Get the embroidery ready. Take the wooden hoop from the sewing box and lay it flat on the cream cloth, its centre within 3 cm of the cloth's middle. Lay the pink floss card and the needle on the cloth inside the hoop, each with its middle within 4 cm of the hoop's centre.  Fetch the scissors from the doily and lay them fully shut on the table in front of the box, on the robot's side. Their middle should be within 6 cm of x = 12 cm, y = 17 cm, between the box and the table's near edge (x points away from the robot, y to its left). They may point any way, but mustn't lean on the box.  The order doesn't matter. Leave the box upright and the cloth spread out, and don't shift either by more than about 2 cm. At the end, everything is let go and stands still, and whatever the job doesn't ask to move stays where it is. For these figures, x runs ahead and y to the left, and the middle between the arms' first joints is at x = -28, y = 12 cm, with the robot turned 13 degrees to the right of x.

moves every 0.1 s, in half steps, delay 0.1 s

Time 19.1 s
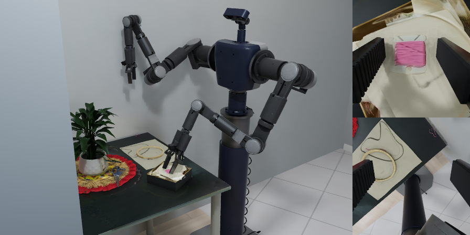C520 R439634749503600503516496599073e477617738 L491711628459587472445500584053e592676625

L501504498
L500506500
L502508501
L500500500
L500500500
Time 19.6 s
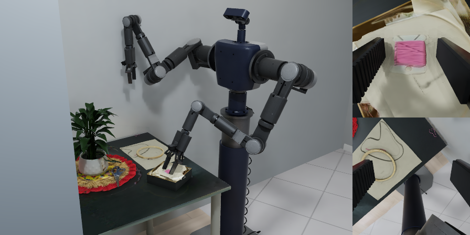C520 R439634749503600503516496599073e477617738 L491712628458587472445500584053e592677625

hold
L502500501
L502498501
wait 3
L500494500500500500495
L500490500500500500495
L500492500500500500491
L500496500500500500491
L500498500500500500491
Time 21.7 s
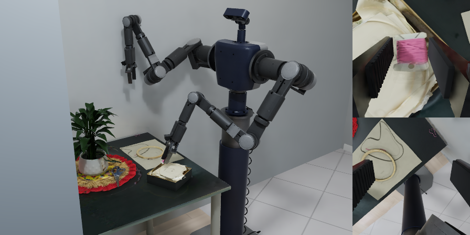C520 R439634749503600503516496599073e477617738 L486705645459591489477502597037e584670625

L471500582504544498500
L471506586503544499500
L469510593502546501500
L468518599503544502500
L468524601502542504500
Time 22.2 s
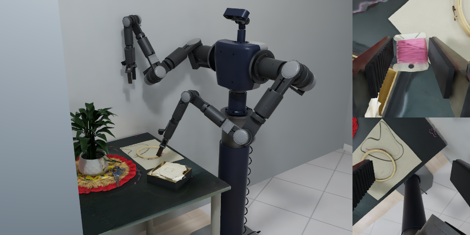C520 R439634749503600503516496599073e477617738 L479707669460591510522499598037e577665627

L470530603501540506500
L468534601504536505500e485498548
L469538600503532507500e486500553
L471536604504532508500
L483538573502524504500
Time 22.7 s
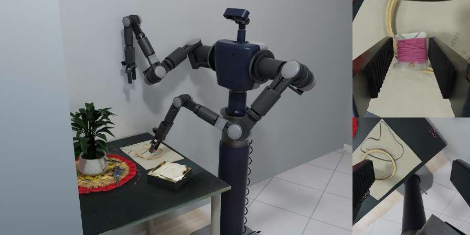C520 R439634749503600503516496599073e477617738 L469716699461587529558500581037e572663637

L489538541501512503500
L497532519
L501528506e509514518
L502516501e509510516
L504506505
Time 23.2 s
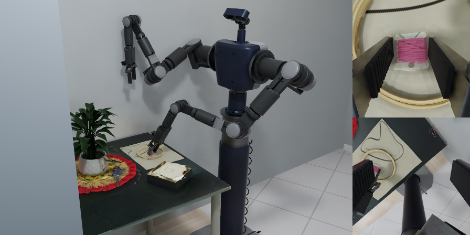C520 R439634749503600503516496599073e477617738 L467724705461587531563501578037e572663642

hold
hold
hold
R500500500500500500477 L500500500501500498514
R500500500500500500477 L500500500501500498512
R500500500500500500484 L498500499500500500509
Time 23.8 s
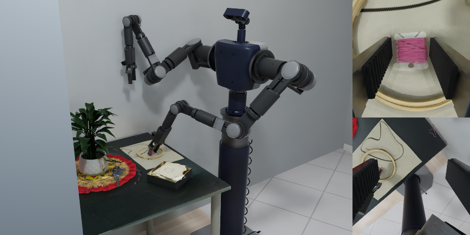C520 R439634749503600503516496599058e477617738 L468724705462587532563499578043e572664643

hold
hold
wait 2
R500524476498488499500 L506470494
R497550450497478501500 L511442491
R501574431496470499500 L520434463498498499500
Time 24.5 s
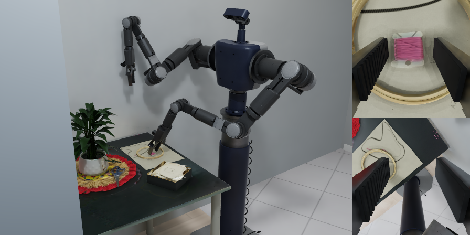C520 R438638745502600502509497600047e480620737 L469718705462587532563499578047e572663640

R502586417497464498500 L532436435498496496500
R503590413497462498500 L539444410498494496500
R505590414497460498500e530560506 L543452394496492495500
R505592414497462498500e519562515 L544458388496492492500
R498594424497464501500 L543456389496492492500
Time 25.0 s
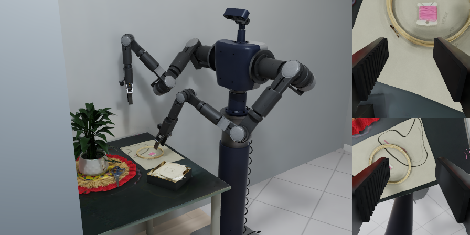C520 R437659723501600498476502597047e491631734 L479705685466590528559498580047e575663628

R501592419497462501500 L545460386494490494500
R504590416498462499500e510538514 L547464387494490494500
R504588416496462499500e497538522 L548472385496492492500
R496588423496460502500 L546476384496492492500
R499578412489458505500 L549484381494490494500
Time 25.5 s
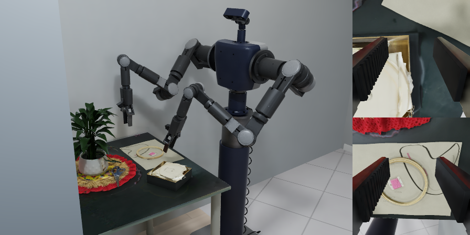C520 R436682700501600494443505582047e495641737 L493696655471593522553497585047e581660612

R499570405483458508500e495530521 L549488381494490494500
R500556406479460510500e490538529 L551492380494490494500
R495546417477460513500 L551492380494490494500
R495534417473462515500 L551494380494490491500
R499526420473466515500 L551494380494490491500
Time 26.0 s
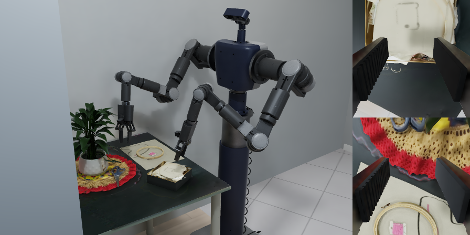C520 R434697674496596473415511551047e495649741 L506693625476596515546497589047e591658597

R500524418473468518500e492542540 L550494382494492494500e540490459
R498524417471468522500e484546549 L551494385494490494500e539492464
R482542426478472522500 L539494413496490495500
R479554421481478518500 L529496435496494495500
R478562432490488508500 L516498465
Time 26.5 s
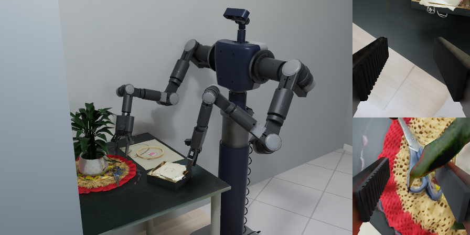C520 R431704649490584447402502521047e495656748 L518691598481598509539499592047e600655587

R477572448e457462495 L503498488
R482556459e461464498
R488548478
R498522489
R501504498
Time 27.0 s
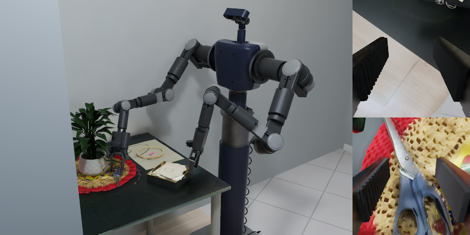C520 R427719638490583445402500518047e489650747 L519691595481598508538499592047e601654585

hold
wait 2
R498500499
R499504497
R499504497
R499504497500502500500
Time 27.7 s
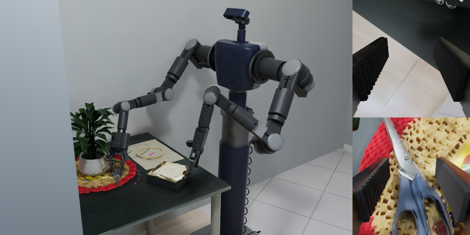C520 R427720638490583445402500518047e488650747 L519691595481598508538499592047e601654585

R498504496e488500511
R499504497e484500513
R495504504
R498504503
R499506502
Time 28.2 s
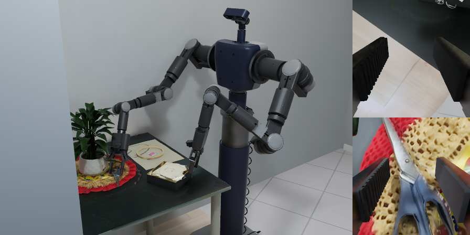C520 R427720637490583445402501519047e486649748 L519691595481598508538499592047e601654585

R500506500
R500504500
R500504500e488502511
R500506500e488502511
R495508504
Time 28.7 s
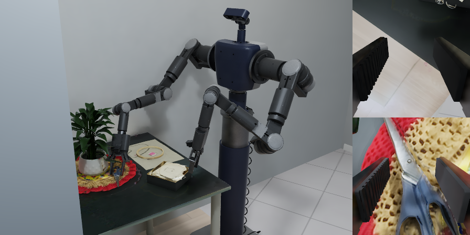C520 R427721637490583445402501519047e485649748 L519691595481598508538499592047e601654585

R499506502
R500504500
R500504500
R500506500
R500504500e491500511
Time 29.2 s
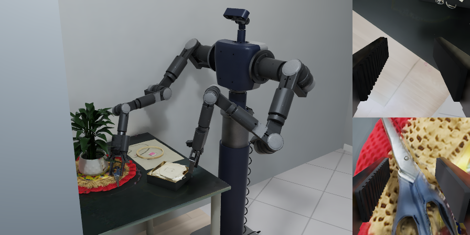C520 R427723637490583445402501519047e485649749 L519691595481598508538499592047e601654585

R500504500e488500511
R495506504
R499504502
R499504502
R500504500
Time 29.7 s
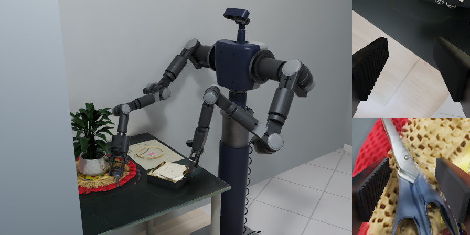C520 R427723637490583445402501519047e483648750 L519691595481598508538499592047e601654585

R500504500
R500506500
R500506500
R500500500
R500500500
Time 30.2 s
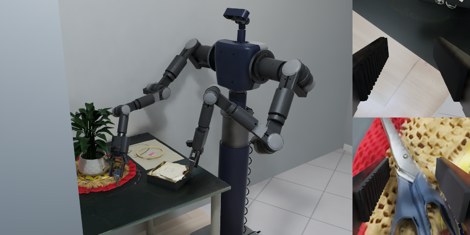C520 R427724637490583445402501519048e483648750 L519691595481598508538499592047e601654585

hold
hold
R500496500500500500460
R500492500500500500460
R500496500500500500464
R500500500500500500472
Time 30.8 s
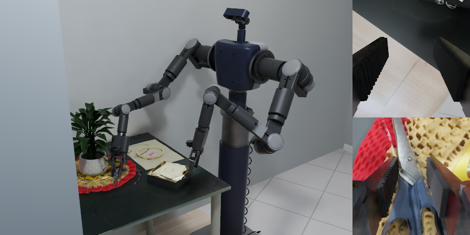C520 R427723637490583445402501519029e483648750 L519691595481598508538499592047e601654585

R500500500500500500472
R500500500500500500472
R509476504
R519450508
R547442510499488502490
R573442510502478501490
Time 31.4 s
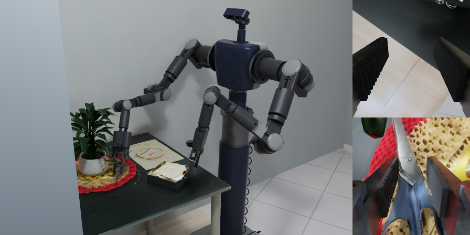C520 R431716638491583445402501517029e484651752 L519691595481598508538499592047e601654585

R590448510502472501490e503522521
R600450509499468502490e502522523
R601460515501466503490
R606466511501466503490
R610476511501468503490
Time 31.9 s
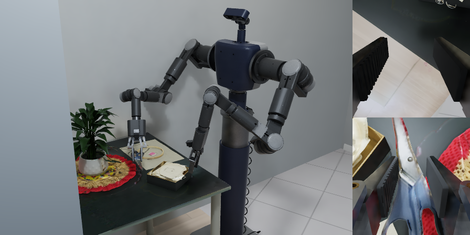C520 R459702642508583446401500486029e487658756 L519691595481598508538499592047e601654585

R613484511502468501490
R616494510503468499490
R616498510502470501490
R618500511500470500490
R618500511501468498490
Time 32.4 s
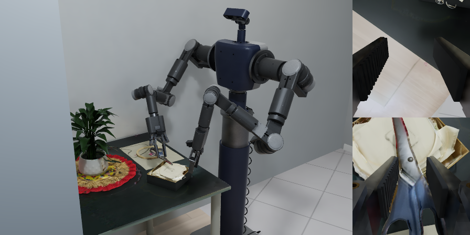C520 R490700645523584451410500457029e492661756 L519691595481598508538499592047e601654585

R618500511501468498490e514506497
R619500510498470499490e514506497
R615504512498470499490
R618504511497468498490
R594540510497476498490
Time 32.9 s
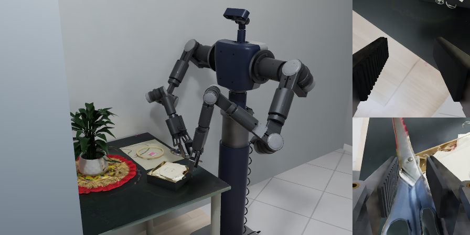C520 R521701648537583459426500432029e497664756 L519691595481598508538499592047e601654585

R570578511498486499490
R541588511501494498490
R519580508e502520526
R507560507e492510519
R498544506
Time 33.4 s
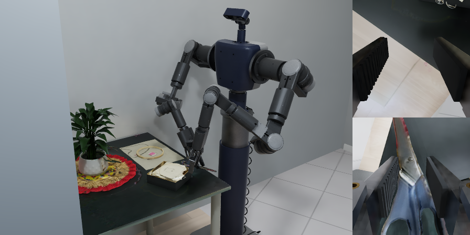C520 R532718649541583461431500428029e503670759 L519691595481598508538499592047e601654585

R499520502
R502506501
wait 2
R500502500
R500504500
R500504500
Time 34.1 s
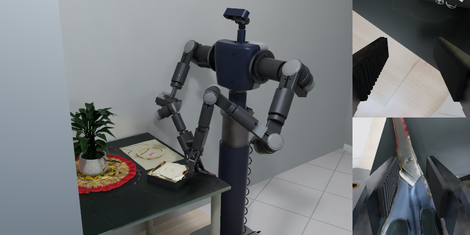C520 R532722649541583461431500428029e502670761 L519691595481598508538499592047e601654585

R500506500
R500504500e482494505
R500504500e478492504
R494506501
R497506501
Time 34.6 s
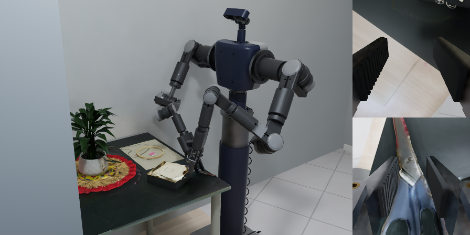C520 R532723649541583461431500428029e500670761 L519691595481598508538499592047e601654585

R499504502
R500504500
R500504500
R500504500e483494503
R500504500e481492504
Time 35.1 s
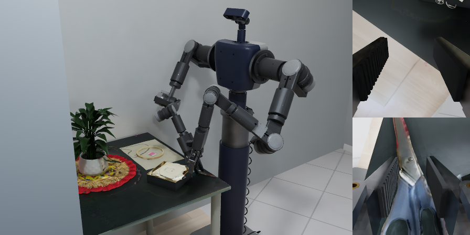C520 R532724649541583461431500428029e500670762 L519691595481598508538499592047e601654585

R494506501
R500500500
R500500500
hold
R500500500
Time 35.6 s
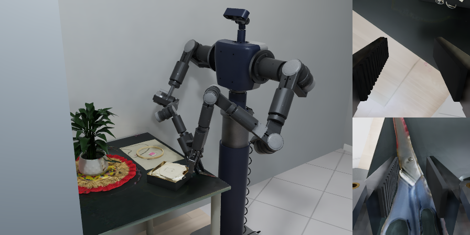C520 R532724649541583461431500428029e498669762 L519691595481598508538499592047e601654585

R499498502
hold
R500500500500500500520
R500500500500500500520
R498500499500500500518
R500500500500500500507
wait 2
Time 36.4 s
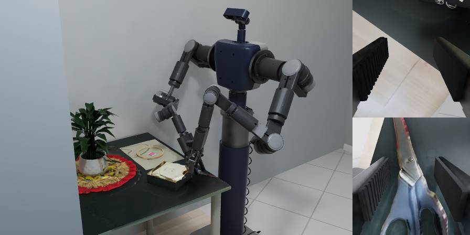C520 R532724649541583461431500428045e497668761 L519691595481598508538499592047e601654585

hold
R499472502
R496440502
R481418499500498507500
R471408497504496512500
R457400488507492519500
R446396483507492526500
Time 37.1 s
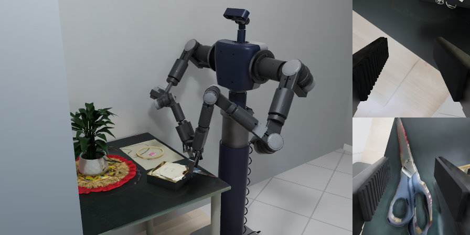C520 R527707651537587466433499426046e492660756 L519691595481598508538499592047e601654585

R443392481508492527500
R446394483511490527500
R447396482509490526500
R449396483509490526500
R461418486508492520500
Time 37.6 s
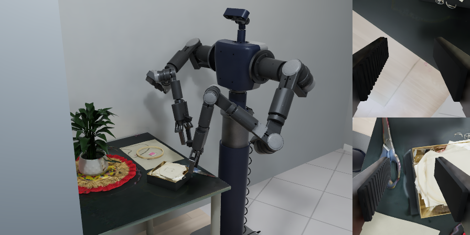C520 R511679648515597479442492419046e487633739 L519691595481598508538499592047e601654585

R475440488503494514500
R487470494503498507500e494458491
R497490498e494480498
R496498499
hold
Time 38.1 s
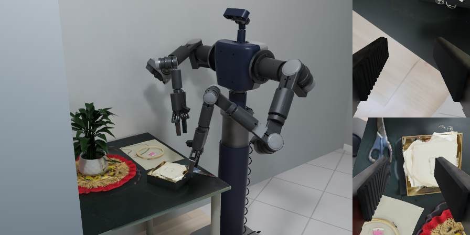C520 R508671646510598482444490418046e487620734 L519691595481598508538499592047e601654585

hold
R498500499499500502500e498502503
R491502492497504505500e495500504
R481502482493508510500e492496504
R471502475490510515500e489494505
R462500470487512520500e489490505
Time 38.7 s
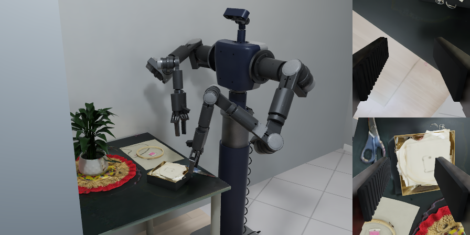C520 R506671643504597478441484421046e487620735 L519691595481598508538499592047e601654585

R455498463484514523500e487484506
R450494457481514525500e484480506
R444488450477514528500e482478509
R444484448474512528500e479474510
R446478447471510529500e478470512
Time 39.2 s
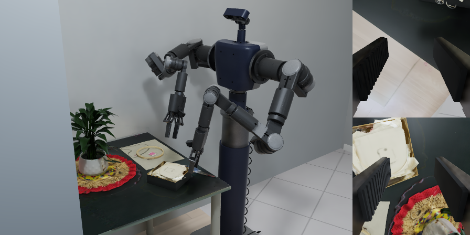C520 R493669631479590461437457435046e483615737 L519691595481598508538499592047e601654585

R449472447467506528500e477468513
R458470448465502527500e473464515
R465472452466498525500e476460515
R477476458467492524500e474458517
R486484467468486519500e473454518
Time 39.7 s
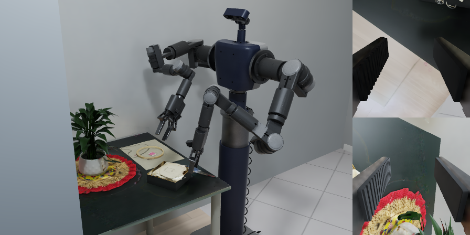C520 R482661615458562433450423460046e476605741 L519691595481598508538499592047e601654585

R497494476473480515500e474450521
R501510491479478510500e476446522
R506528509486476507500e477444523
R505546528493474503500e479442524
R501564549501472498500e479438527
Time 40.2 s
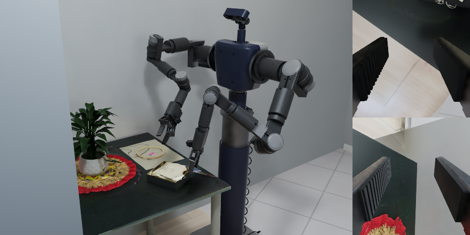C520 R485666613472545415461414467046e470591747 L519691595481598508538499592047e601654585

R488578572509474497500e483436529
R477592595516478494500e485436529
R464598618524482490500e489436531
R450602642532486488500e490436532
R432596662537494488500e496436531
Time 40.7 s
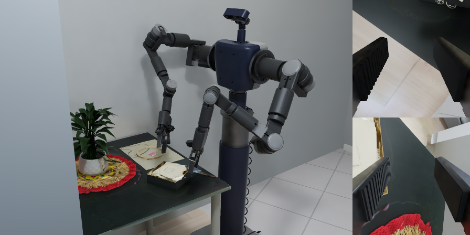C520 R482688636493558419461424449046e466576753 L519691595481598508538499592047e601654585

R422590681541500489500e499438531
R417576695544506488500e502440530
R412560706544512488500e503442531
R410544709543518490500e504446529
R415528713543522490500e508448527
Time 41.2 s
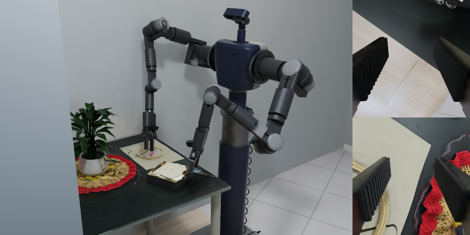C520 R463709687501585447449455427046e466561761 L519691595481598508538499592047e601654585

R421510707542526492500e509450526
R429496698538526494500e509454526
R444486687535524495500e510460524
R452480668532528495500e510466521
R462476646528524497500e509470518
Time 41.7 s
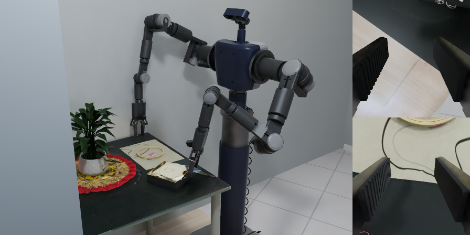C520 R446711739500598481428487432046e468549767 L519691595481598508538499592047e601654585

R472474624523520498500e509474516
R480476598517516500500e507480512
R488482569513512499500e506486509
R495490540507508500500e502492504
R497496515e501496503
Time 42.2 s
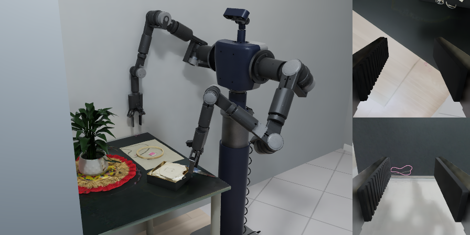C520 R440706765500600498418499443046e470544771 L519691595481598508538499592047e601654585

R499500504
hold
hold
hold
R496526514502500501460
R492554523503500502460
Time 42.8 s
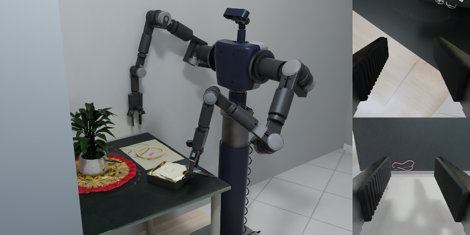C520 R440706767500600499418499443040e470545771 L519691595481598508538499592047e601654585

R495568528506500502467
R497572527506500502486
R500560517
R504546508
R503524502
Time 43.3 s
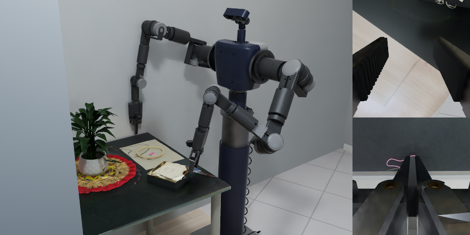C520 R438722772498600502417499444000e464557766 L519691595481598508538499592047e601654585

R505508503
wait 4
R500502500
R500504500
hold
R500504500
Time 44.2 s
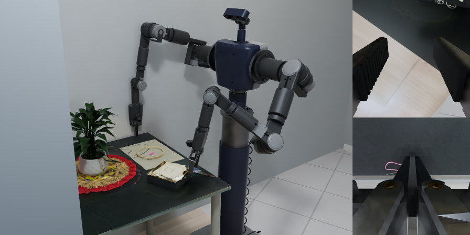C520 R438724772498600502417500444000e463560765 L519691595481598508538499592047e601654585

R500504500
R500504500
hold
R500504500
R500504500
R500500500
hold
R500500500
R500498500
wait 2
R500502500
R506502492
R513500485
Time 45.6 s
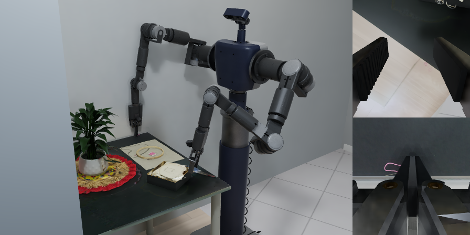C520 R438725772498600503417499444000e463561764 L519691595481598508538499592047e601654585

R513500480
R514500478
R513500480
R513500480
R516500480
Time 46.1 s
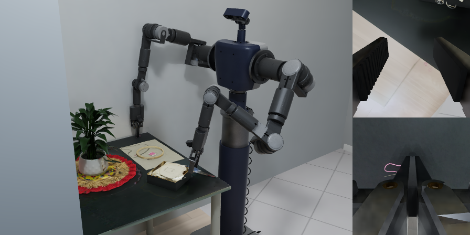C520 R441725767497600503417499444000e466561760 L519691595481598508538499592047e601654585

R516500480
R513500480
R513498480
R509498487
R503500495
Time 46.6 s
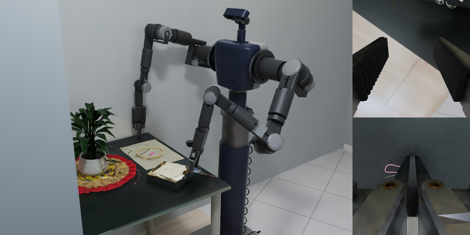C520 R444725762497600502417499444000e469560756 L519691595481598508538499592047e601654585

R500494500
R500488500
R502492508498488499540
R504498519497474498540
R506500523496472495540
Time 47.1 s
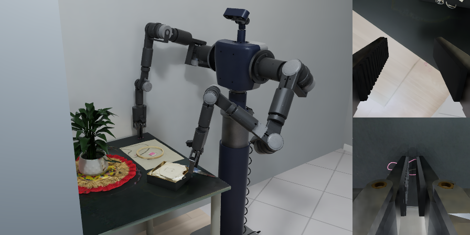C520 R445724764498600501424499435027e468559758 L519691595481598508538499592047e601654585

R504500522496472495521
R501500513497486498508
R501500506
hold
hold
